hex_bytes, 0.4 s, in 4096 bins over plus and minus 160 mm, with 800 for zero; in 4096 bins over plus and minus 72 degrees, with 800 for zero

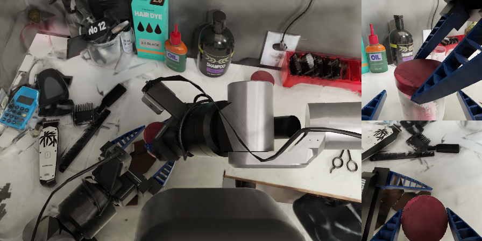R -35 736 384, -53 77 36, 56 0 83, 56. L -38 772 382, 66 0 76, 76 0 -66, 88. Camera 857, 1 87 49, 100 -1 0

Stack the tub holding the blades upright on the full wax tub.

7EC9E67707E17F6824D8880080080080080080021A
